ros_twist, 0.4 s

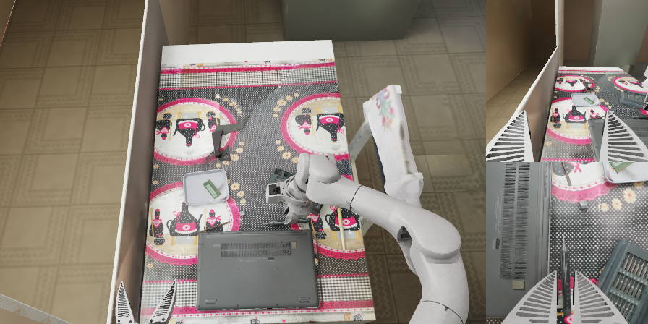R 533 -119 51, 1 13 -99, 100 1 1, 25. L 289 256 234, 94 0 -35, 0 -100 2, 119. Camera 36 6 1309, 49 1 -87, -2 -100 -2

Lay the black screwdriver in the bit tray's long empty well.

right_twist: {linear: {x: -0.011, y: -0.030, z: 0.001}, angular: {x: -0.07, y: 0.02, z: 0.12}}
right_gripper: {position: 0.025}
left_twist: {linear: {x: 0.000, y: 0.000, z: 0.000}, angular: {x: 0.00, y: 0.00, z: 0.00}}
left_gripper: {position: 0.119}
